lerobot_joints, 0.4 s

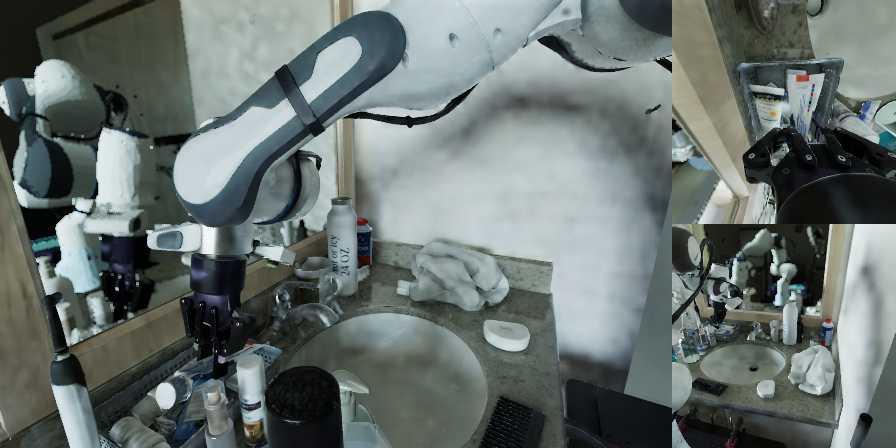R joints 15 29 0 -98 15 130 -87, 654 219 82, 2 21 -98, -100 -2 -2, 31. Camera 274 455 397, 53 -81 -26, -84 -54 -3
{"j1.pos": 15.3, "j2.pos": 29.5, "j3.pos": 0.0, "j4.pos": -97.6, "j5.pos": 15.1, "j6.pos": 130.1, "j7.pos": -86.5, "grip.pos": 36}

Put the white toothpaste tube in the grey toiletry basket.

{"j1.pos": 14.7, "j2.pos": 33.1, "j3.pos": 0.9, "j4.pos": -96.6, "j5.pos": 16.2, "j6.pos": 133.2, "j7.pos": -88.6, "grip.pos": 5}
